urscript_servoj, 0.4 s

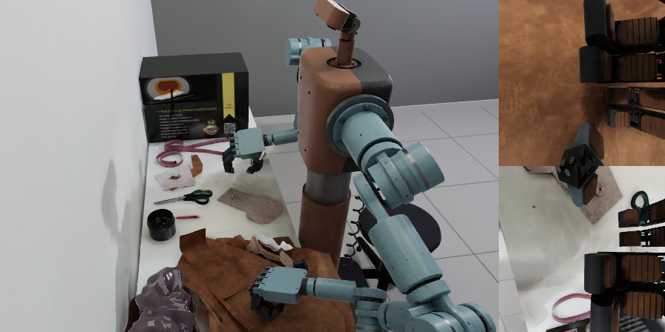R joints 92 -84 3 101 -78 -91 -119, 265 -198 104, -9 -25 -96, -91 40 -2, 48, tips -73 -71 110, -82 -129 117, -60 -142 115, -14 -81 61, 5 -92 53. L joints -57 -23 -52 116 -73 40 -129, 222 338 33, -9 18 -98, 99 -8 -10, 21, tips -71 83 100, -71 113 107, -48 122 106, -12 83 62, 8 92 53. Camera 356 1006 943, -8 -82 -56, -99 10 0
servoj([1.6091, -1.4709, 0.0491, 1.7590, -1.3551, -1.5864, -2.0690]) # right
rq_move(170) # right
set_thumb([-0.073, -0.071, 0.110]) # right
set_index([-0.082, -0.129, 0.117]) # right
set_middle([-0.060, -0.142, 0.115]) # right
set_ring([-0.014, -0.081, 0.061]) # right
set_little([0.005, -0.092, 0.053]) # right
servoj([-0.9876, -0.4096, -0.9103, 2.0222, -1.2812, 0.6901, -2.2465]) # left
rq_move(218) # left
set_thumb([-0.071, 0.083, 0.100]) # left
set_index([-0.071, 0.113, 0.107]) # left
set_middle([-0.048, 0.122, 0.106]) # left
set_ring([-0.012, 0.083, 0.062]) # left
set_little([0.008, 0.092, 0.053]) # left

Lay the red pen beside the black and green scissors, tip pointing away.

servoj([1.6149, -1.4783, 0.0512, 1.7560, -1.3500, -1.5835, -2.0723]) # right
rq_move(167) # right
set_thumb([-0.073, -0.072, 0.109]) # right
set_ring([-0.014, -0.082, 0.062]) # right
servoj([-0.9793, -0.3736, -0.9126, 2.0757, -1.3450, 0.6915, -2.1986]) # left
rq_move(220) # left
set_index([-0.071, 0.112, 0.107]) # left
set_ring([-0.012, 0.082, 0.061]) # left
